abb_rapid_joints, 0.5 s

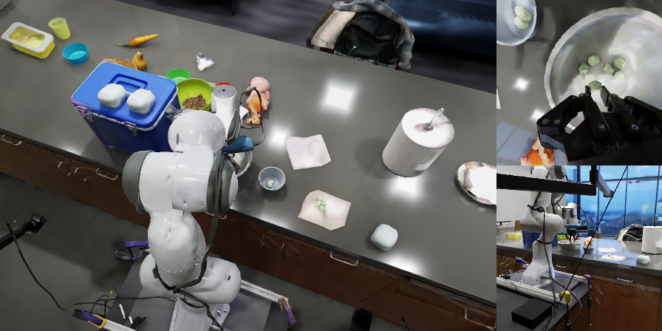R joints 10 4 0 -135 0 140 -18, 504 88 67, 0 0 -100, -46 89 0, 25. Camera -138 -203 1141, 49 16 -86, 32 -95 0
MoveAbsJ [10.1,4.4,-0.1,-134.7,0.2,140.0,-17.8], vmax, fine, tool0;
g_MoveTo 25.5;

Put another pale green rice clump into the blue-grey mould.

MoveAbsJ [3.1,-7.8,-8.9,-140.1,-1.2,133.1,-32.6], vmax, fine, tool0;
g_MoveTo 26.1;
